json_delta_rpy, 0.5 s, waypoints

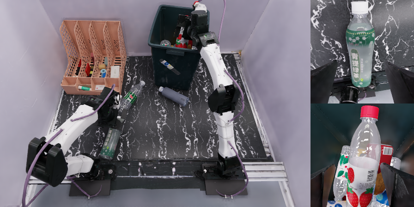R 633 -135 300, 91 17 -37, 8 -97 -24, 82. L 196 225 102, 25 -5 -97, -21 -98 0, 88. Camera -178 13 947, 51 0 -86, 0 -100 0

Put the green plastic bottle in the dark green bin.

{"right": {"position": {"x": -32.5, "y": 12.8, "z": 51.6}, "rotation": {"roll": -6.6, "pitch": -5.2, "yaw": 7.5}}, "left": {"position": {"x": 14.1, "y": -4.7, "z": -55.9}, "rotation": {"roll": 0.0, "pitch": 0.1, "yaw": -0.2}}}
